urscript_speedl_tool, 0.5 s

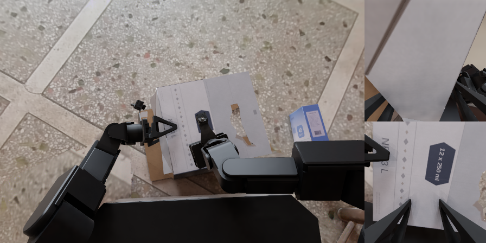R 96 779 112, -10 96 26, 94 0 35, 57. L -12 827 170, 96 25 12, 24 -97 4, 100. Camera 950, 3 97 24, 100 -4 0

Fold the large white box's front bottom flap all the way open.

speedl(in_tool([0.000, 0.000, -0.001, 0.00, 0.00, 0.00]), a=5) # right
rq_move(111) # right
speedl(in_tool([-0.001, -0.004, -0.003, 0.00, 0.00, 0.00]), a=5) # left
rq_move(0) # left
